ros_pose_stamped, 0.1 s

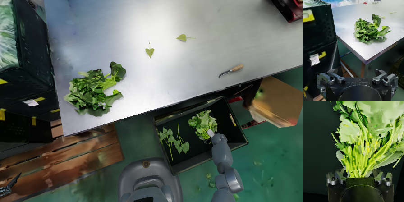R 261 -591 -474, 7 -16 -99, 40 -90 17, 79. L 303 571 161, 70 -38 -61, -50 -87 -3, 101. Camera 300 -48 899, 27 -7 -96, -17 -99 2
right_pose: {position: {x: 0.2606, y: -0.5913, z: -0.4740}, orientation: {x: 0.974, y: 0.208, z: 0.018, w: 0.085}}
right_gripper: {position: 0.0794}
left_pose: {position: {x: 0.3027, y: 0.5708, z: 0.1608}, orientation: {x: 0.864, y: -0.236, z: 0.432, w: 0.103}}
left_gripper: {position: 0.1010}

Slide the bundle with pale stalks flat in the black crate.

right_pose: {position: {x: 0.2595, y: -0.5896, z: -0.4541}, orientation: {x: 0.974, y: 0.209, z: 0.019, w: 0.085}}
right_gripper: {position: 0.0804}
